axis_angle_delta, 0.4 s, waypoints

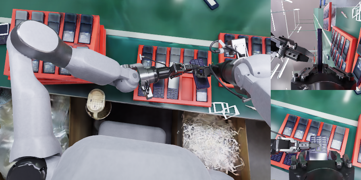R 419 -250 228, 35 20 -91, 35 -94 -7, 63. L 440 -240 202, 34 -94 -6, -2 6 -100, 11. Camera 119 -29 942, 25 3 -97, 13 -99 0

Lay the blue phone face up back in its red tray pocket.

right position: 0.1 0.1 -1.5; rotation: -0.82 0.53 -0.20 0.2
left position: 0.0 0.0 0.0; rotation: -0.96 -0.24 -0.13 0.1; gripper: 0.0
